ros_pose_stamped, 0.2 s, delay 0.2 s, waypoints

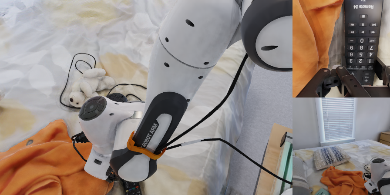R 475 99 17, -18 -8 -98, -73 -66 19, 49. Camera 252 423 840, 30 -59 -75, -89 -46 0
pose: {position: {x: 0.4754, y: 0.0988, z: 0.0167}, orientation: {x: 0.910, y: -0.404, z: -0.065, w: 0.073}}
gripper: {position: 0.0494}

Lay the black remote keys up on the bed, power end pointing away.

pose: {position: {x: 0.4697, y: 0.0867, z: 0.0694}, orientation: {x: 0.907, y: -0.408, z: -0.065, w: 0.076}}
gripper: {position: 0.0093}
